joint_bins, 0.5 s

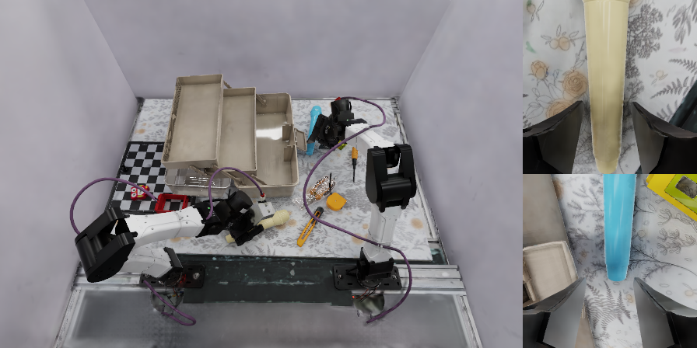R joints 9 116 84 -21 -12 30, 477 -176 67, 55 29 -79, -16 -88 -44, 51. L joints -56 74 32 -16 6 9, 144 70 24, 23 -50 -84, -91 -41 -1, 53. Camera -190 -3 947, 52 3 -86, 1 -100 -2

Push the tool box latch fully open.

124 135 144 118 127 125 142 128 128 128 128 129 128 147
